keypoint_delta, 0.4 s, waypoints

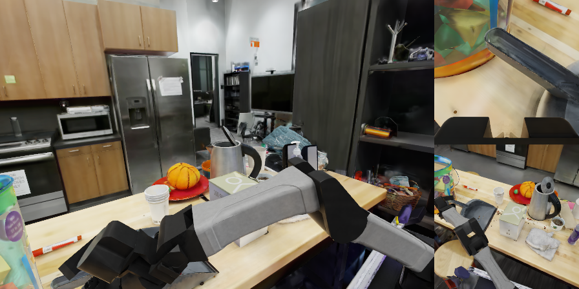R -210 423 293, -70 67 25, 31 -4 95, 6. Camera 449, -1 27 96, 100 4 0

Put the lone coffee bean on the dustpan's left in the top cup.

R502405552475461515472463503
